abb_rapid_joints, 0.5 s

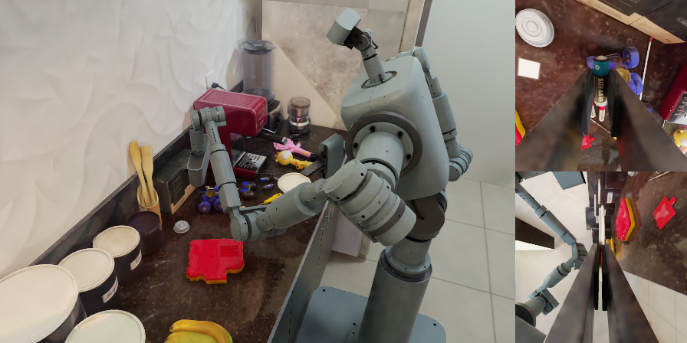R joints 89 -95 -72 -114 90 83 -5, 241 -123 160, 42 90 -8, -3 -7 -100, 2. L joints -156 -109 130 -82 -16 106 -67, 566 31 125, 13 -22 -97, 28 -93 25, 13. Camera -27 995 948, 31 -77 -56, -93 -37 0
T_ROB_R: MoveAbsJ [89.4,-95.5,-72.3,-114.3,90.1,83.1,-5.0], vmax, fine, tool0;
T_ROB_R: g_MoveTo 1.7;
T_ROB_L: MoveAbsJ [-156.0,-108.7,130.0,-81.7,-15.8,106.2,-67.5], vmax, fine, tool0;
T_ROB_L: g_MoveTo 12.9;

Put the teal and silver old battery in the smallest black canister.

T_ROB_R: g_MoveTo 0.0;
T_ROB_L: MoveAbsJ [-152.9,-102.8,116.0,-91.2,-3.6,107.2,-42.3], vmax, fine, tool0;
T_ROB_L: g_MoveTo 0.0;
